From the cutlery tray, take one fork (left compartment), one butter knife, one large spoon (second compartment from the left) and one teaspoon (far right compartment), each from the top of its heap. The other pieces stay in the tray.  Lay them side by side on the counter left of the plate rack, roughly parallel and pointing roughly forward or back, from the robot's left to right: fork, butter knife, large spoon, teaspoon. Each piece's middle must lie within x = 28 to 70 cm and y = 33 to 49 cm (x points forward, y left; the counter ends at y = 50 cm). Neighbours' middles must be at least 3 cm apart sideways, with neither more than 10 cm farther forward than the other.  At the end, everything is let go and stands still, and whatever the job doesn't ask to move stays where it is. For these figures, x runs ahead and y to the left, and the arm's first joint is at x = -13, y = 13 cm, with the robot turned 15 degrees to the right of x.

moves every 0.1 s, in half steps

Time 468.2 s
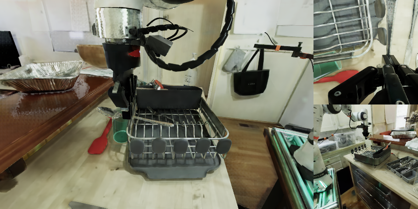C526 R488547330503600498486498401007e603458350

R465540444504502496493
R466550445504502496493
R465560441503502494493
R465554452
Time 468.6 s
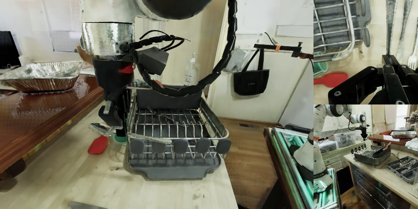C526 R485554319505600498488499401007e598462347

R464564459
R465576468
R465588468
R468576476503504500493
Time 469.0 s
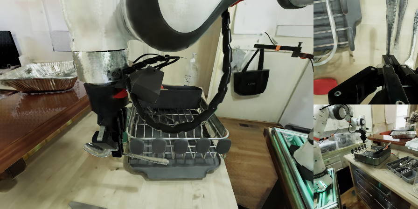C526 R484563314506600498488499401007e593467345

R470582483
R471586490
R473594494504504501493
R476580497504506501493
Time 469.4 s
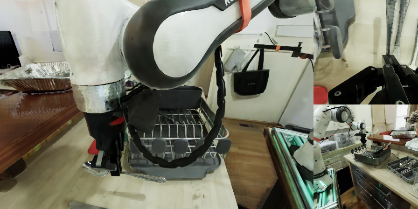C526 R483574311506600498489498401007e589472345

R477578501504506501493
R480572504504506501493
R480566507504506501493
R482560508504506501493
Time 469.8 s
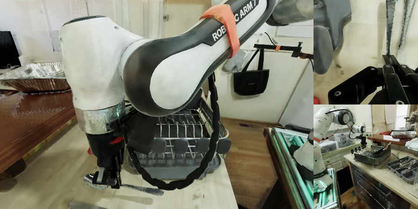C526 R482585310506600497489497401007e586477344

R485552508506506503493
R485544508507504501493
R486538506507504501493
R488534508506506500493
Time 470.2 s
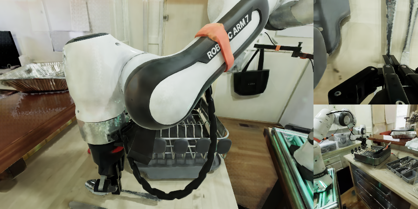C526 R482590310506600497489498401007e585479344

R486528506506506500493
R485528508506506503493
R485530508506506503493
R485530508506506503493
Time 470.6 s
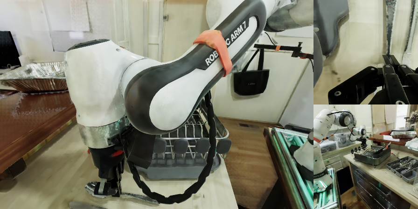C526 R482592310506600497489497401007e584480344

R488526508506504500493
R489522509506504500493
R488516508506504500493
R486514509507504501493
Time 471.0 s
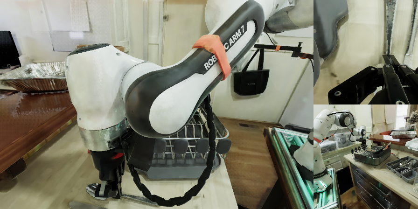C526 R482594310506600497489497401007e584481344

R486514509507504501493
R486514509507504501493
R487512505504504501493
R487508502
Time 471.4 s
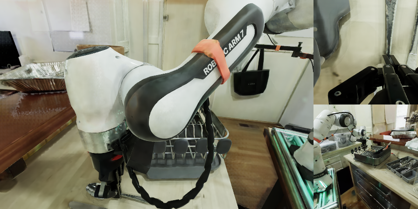C526 R481595311505600499488500401007e584481343

R492506500
R496502502
hold
hold
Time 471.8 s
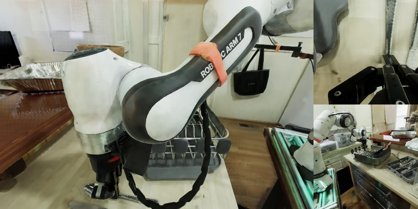C526 R480595311505600499487500401007e583482343

hold
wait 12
R504500501501500499514
R504500501501500499509
R503496500501500499508
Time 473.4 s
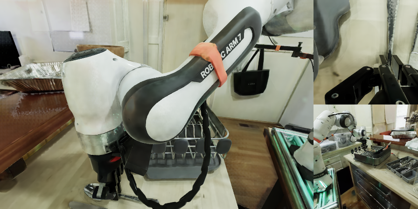C526 R481596311506600500487501401017e583482343

R496490499
R494450497
R493410496
R493364499
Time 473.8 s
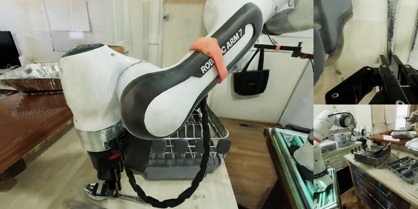C526 R481592312507600501487502401016e584481343

R497332500
R503318514
R511320526494502503500
R518340554494502503500
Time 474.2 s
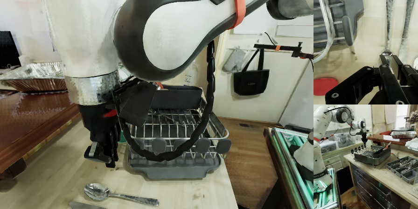C526 R480568316505600503486504401016e590472344

R525360577494502503500
R529398584494500503500
R533428582494500503500
R536450576494500503500
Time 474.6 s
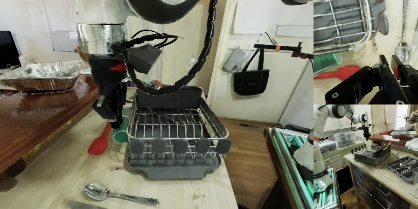C526 R481552331504600505483505402016e596464348

R532466551493498502500
R529472551494498503500
R527474557494498503500
R527474568495498506500
